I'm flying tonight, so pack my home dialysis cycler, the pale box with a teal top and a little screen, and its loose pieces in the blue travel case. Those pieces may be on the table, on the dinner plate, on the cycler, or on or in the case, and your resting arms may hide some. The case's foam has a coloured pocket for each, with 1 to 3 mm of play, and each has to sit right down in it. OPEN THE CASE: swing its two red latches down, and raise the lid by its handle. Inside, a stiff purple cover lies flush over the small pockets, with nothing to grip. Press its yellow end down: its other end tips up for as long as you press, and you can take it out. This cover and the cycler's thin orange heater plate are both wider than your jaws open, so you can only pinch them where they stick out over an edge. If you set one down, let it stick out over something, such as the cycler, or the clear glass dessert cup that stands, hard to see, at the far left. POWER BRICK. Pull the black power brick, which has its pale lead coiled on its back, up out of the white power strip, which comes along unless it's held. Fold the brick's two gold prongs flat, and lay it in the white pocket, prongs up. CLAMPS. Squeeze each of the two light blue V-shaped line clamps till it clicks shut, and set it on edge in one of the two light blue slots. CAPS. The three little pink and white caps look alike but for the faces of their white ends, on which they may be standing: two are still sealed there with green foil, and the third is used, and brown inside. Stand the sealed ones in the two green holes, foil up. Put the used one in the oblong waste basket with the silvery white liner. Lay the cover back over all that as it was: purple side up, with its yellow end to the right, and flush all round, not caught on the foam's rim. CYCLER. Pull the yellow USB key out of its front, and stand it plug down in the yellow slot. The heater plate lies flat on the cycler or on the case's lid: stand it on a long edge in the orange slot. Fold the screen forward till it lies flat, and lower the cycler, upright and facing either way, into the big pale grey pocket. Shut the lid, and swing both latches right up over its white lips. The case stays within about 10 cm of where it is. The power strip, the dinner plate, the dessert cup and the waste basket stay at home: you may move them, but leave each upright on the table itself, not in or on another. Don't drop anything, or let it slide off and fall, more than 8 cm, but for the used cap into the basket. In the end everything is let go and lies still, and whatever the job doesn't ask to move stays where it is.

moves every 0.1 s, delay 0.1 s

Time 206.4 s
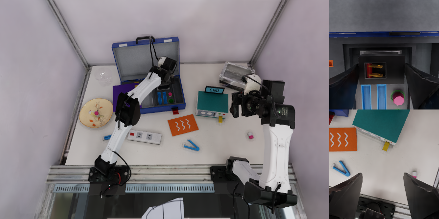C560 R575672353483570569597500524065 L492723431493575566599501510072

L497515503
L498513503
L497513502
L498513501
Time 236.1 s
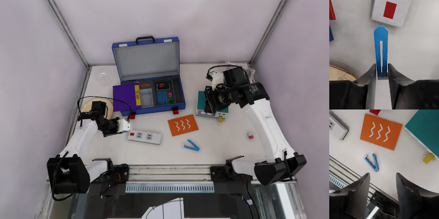C560 R543679357454580539582521553038 L431722349538590520505519402016

R451493504493487512500 L531477516516508496490
R450494504493487512500 L532477516516508496490
R451493503493487512500 L532477517516508496490
R449493503492486512500 L532476518517507497490
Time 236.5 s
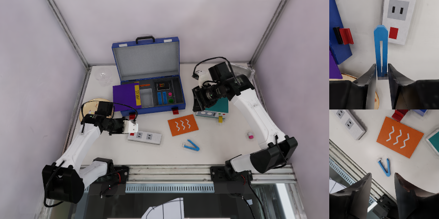C560 R529680359444579526573531561035 L441716351543586526494532405016

R449493502492485512500 L532475519518507497490
R450493501492486512500 L530474520518506497490
R456493499492487511500 L531471522520507497490
R462492498493488510500 L533468524522507497490
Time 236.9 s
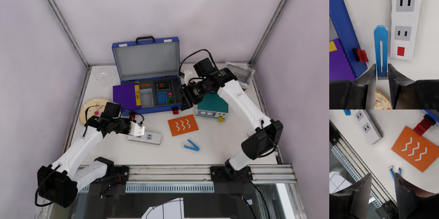C560 R515682361437576511561541567035 L452712352550581530483543411016

R471489498495491509500 L528470523520506497490
R482490496496494507500 L530466525522506496490
R491490494497496506500 L532463527523506495490
R495490494498497505500 L530463526522505496490
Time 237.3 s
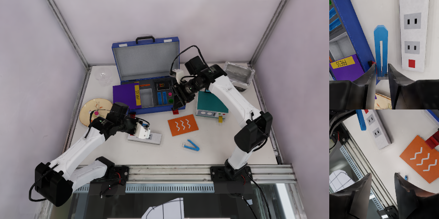C560 R507682362433574504555547569035 L460709353555577532474552418016

R496490495499498504500 L535461526524507495490
R496491495499498504500 L537457528525508495490
R496491495499498504500 L533457528524507494490
R497492496499498503500 L535453528525508494490
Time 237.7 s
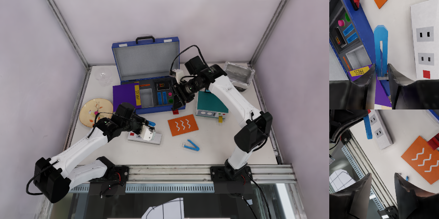C560 R507682362432573502554548570035 L469705355559572535468562428016

R498493497 L535451528525507493490
R500496497 L536450527525508493490
R501500497 L528455524521505493490
R501503498 L523457523520503493490
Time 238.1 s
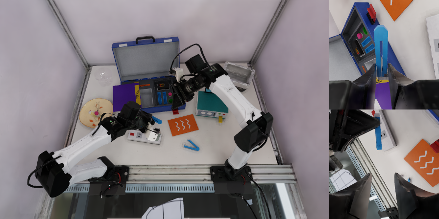C560 R506679361429570501551550570035 L479701358565566537461571442016

R501503499 L521458522519503493490
R501503500 L522459520518503493490
R501503500 L520460520517502493490
R500502500 L518460519516502493490
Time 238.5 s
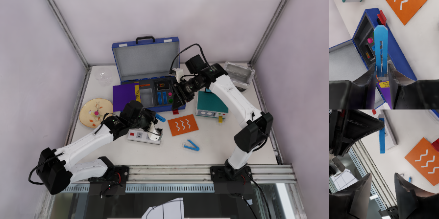C560 R506679361429571501551550570035 L483698359568562538459576449016

R500502500 L517461518516501493490
R500502500 L517461518515501493490
R500502500 L517462517515501493490
R500502500 L515462517514501494490
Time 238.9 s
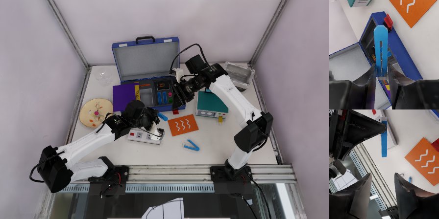C560 R506679361429571501551550570035 L486696360570560538458578455016

R500502500 L513463516513500494490
R501502500 L510465515512499494490
R501502501 L509467514511499493490
R501502501 L508469514511498494490
